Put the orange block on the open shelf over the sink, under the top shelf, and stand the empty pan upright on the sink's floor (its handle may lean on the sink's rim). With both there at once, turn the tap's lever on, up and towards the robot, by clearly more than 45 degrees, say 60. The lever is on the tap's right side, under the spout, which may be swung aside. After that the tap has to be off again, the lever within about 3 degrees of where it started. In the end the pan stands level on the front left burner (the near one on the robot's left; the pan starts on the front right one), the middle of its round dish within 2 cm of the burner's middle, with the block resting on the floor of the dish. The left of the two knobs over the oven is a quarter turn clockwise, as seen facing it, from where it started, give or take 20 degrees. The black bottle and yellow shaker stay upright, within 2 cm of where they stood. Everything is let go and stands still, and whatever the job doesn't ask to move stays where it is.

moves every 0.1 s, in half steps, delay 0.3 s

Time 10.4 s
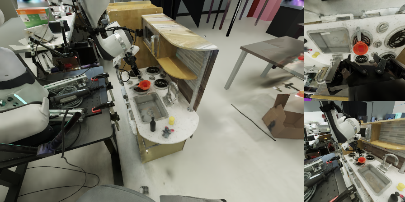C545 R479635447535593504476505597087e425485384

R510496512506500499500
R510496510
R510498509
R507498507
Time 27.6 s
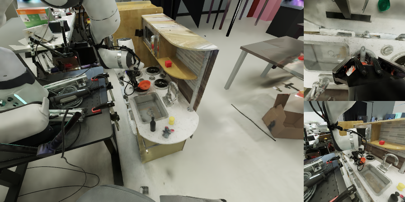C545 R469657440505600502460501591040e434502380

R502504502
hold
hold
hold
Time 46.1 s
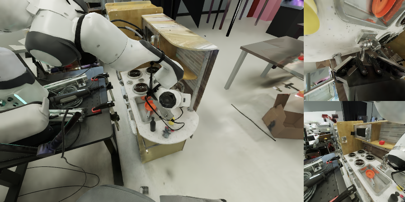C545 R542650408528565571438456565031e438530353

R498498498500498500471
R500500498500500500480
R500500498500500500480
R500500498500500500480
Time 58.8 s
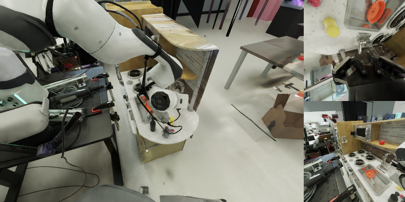C545 R535638395530564570438457566043e434514342

R494510503
R504504501
R509502503
R511502502
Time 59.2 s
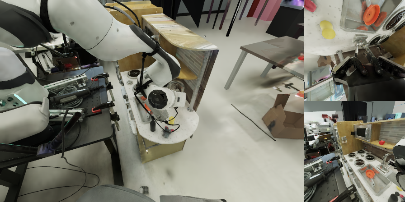C545 R531638396528565571437456564043e433511341

R510502500
R510502500
R510502500
R508502501
R506504501
R505504503
R503506504
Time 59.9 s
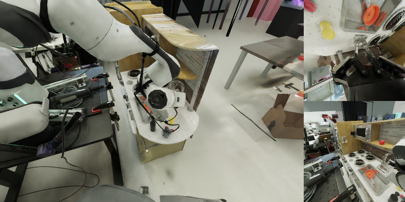C545 R531637396528565571437456564043e433511341

R503506504
R500504502
hold
hold
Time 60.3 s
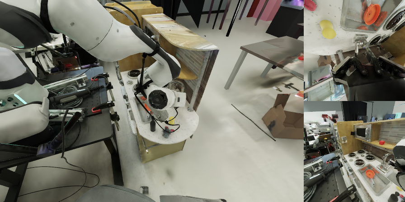C545 R532638396528564571437456564043e434512341

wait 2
R498500500e500498502
R494502501498498502500e500498502
R486506502497494505500e500498502
R478512504493490505500e500498500
R468518503489484508500e500498500
R458524503486482511500e500496500
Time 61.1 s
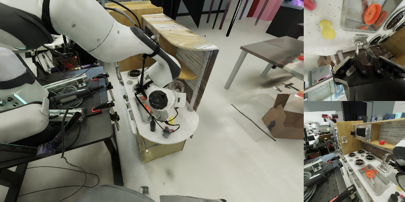C545 R532638397528564571437456564043e434513341

R450528502482478511500e498496500
R441530502480476514500e498494498
R435532501476474512500e498492498
R433532499474474513500e498490498
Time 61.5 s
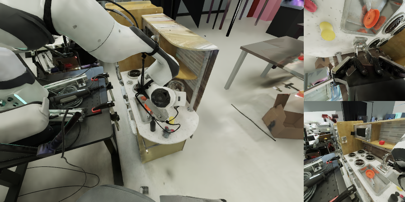C545 R529640398522568570434458562043e434513342

R431532498471472511500e498488498
R433530497469472509500e498488498
R432530495469472507500e497488496
R434528495466472506500e495486497
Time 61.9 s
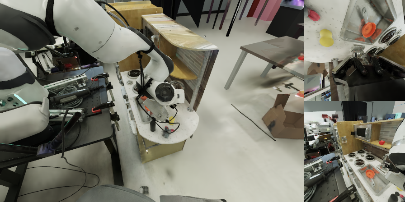C545 R522645398510576564428461557043e434513342

R436526493466472504500e495486497
R440524492465472500500e495486497
R444520493467474497500e495484497
R446518495469474495500e495484497
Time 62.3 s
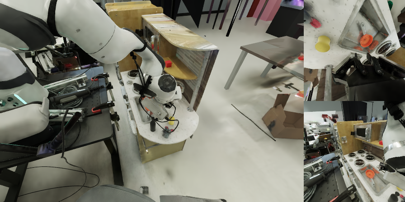C545 R514650398498585552421466551043e434513342

R448514495470474493500e495484497
R451512496470474491500e495482497
R453508498472474489500e495482497
R457506499476476488500e495482497
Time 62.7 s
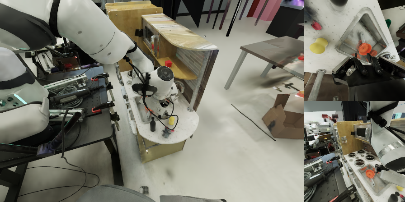C545 R507655397492593537414475544043e434513342

R460502501478478488500e495482497
R462500502480478487500e495480497
R466496502484480487500e495480497
R468494503485482486500e495480495
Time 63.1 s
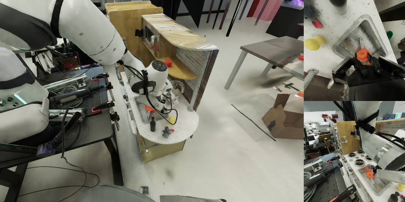C545 R502658397492597523408484535043e434513342

R470492503487484486500e495480495
R472490505490486488500e495480495
R474488504492488489500e495480495
R478486504495490493500e495480495
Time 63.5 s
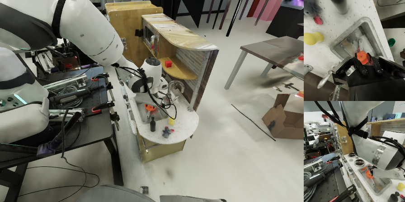C545 R499660397496599513404493527043e434513343

R482486501497492494500e495480495
R484484499497494496500e495480495
R486484498
R486484498
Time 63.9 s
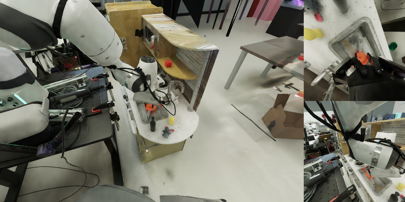C545 R497660398500600509402498522043e434513343

R486484498
R487484496
R491486495
R495488495
